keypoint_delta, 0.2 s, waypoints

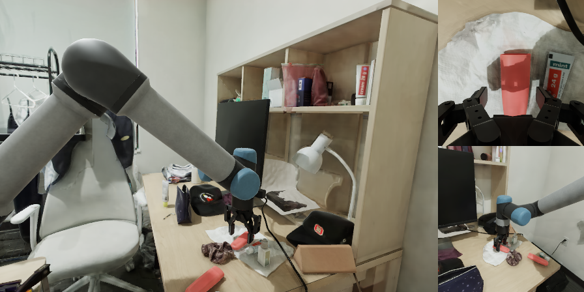R 88 412 687, -1 100 0, 77 1 -64, 66. Camera 445, 0 15 99, 100 -3 0

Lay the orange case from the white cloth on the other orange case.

R497501502504500498498500504
